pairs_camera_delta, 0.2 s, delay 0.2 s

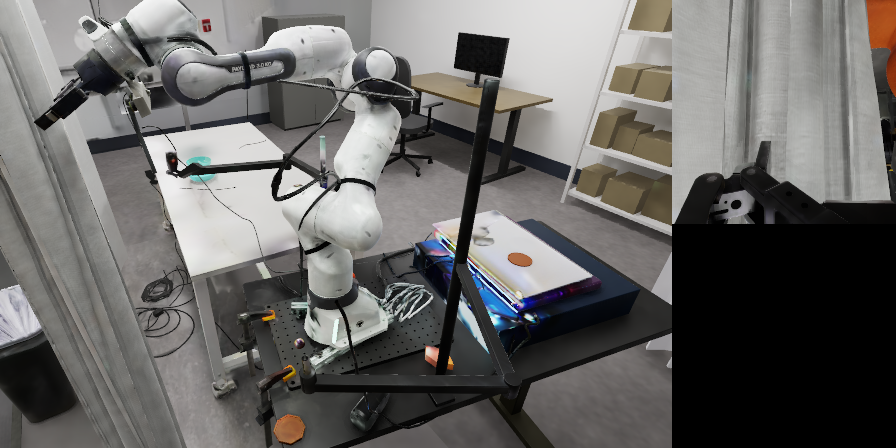R -558 -199 780, -77 64 0, 39 48 -79, 87. Camera 836, 0 -86 -51

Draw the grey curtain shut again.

position x=+37 y=+34 z=-57 rotation rx=-0.2 ry=-3.6 rz=-2.2 grip=+1
